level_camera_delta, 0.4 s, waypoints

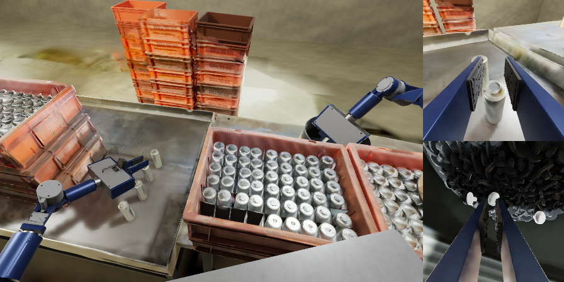R 391 581 514, -40 92 -4, 52 19 -83, 7. L -269 628 503, 61 29 74, 77 0 -64, 25. Base. Head -12 46. Camera 721, 0 71 70, 100 -1 0

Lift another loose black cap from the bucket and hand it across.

R499499500500500500493 L500500500500500500499 B500500500
